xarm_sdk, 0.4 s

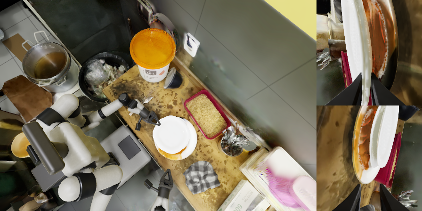R 243 -343 94, 74 53 -41, 34 24 91, 23. L 372 -101 66, 25 -90 -36, -12 35 -93, 11. Camera 253 -237 1101, 18 21 -96, 77 -63 1
right.set_servo_cartesian([242.6, -342.9, 94.0, 114.5, -0.1, 125.6])
right.set_gripper_position(220)
left.set_servo_cartesian([372.1, -101.3, 65.6, -111.4, -1.2, -164.2])
left.set_gripper_position(100)

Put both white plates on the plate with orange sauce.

right.set_servo_cartesian([242.6, -342.7, 94.0, 114.5, -0.1, 125.6])
right.set_gripper_position(224)
left.set_servo_cartesian([387.6, -136.4, 51.1, -108.6, -0.4, -167.3])
left.set_gripper_position(0)
